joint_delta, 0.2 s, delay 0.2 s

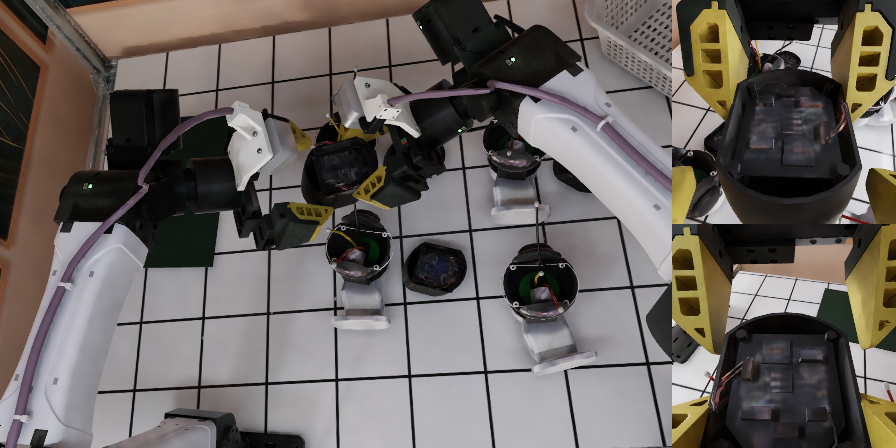R joints 38 123 121 -55 -60 -52, 308 114 252, -31 85 -42, 94 34 -2, 60. L joints -1 75 68 -49 54 49, 295 161 255, 31 -81 -50, -93 -36 1, 84. Camera -10 -20 877, 36 22 -91, 8 -98 -20

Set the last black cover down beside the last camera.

R488485486485493477482 L607490518369545630505
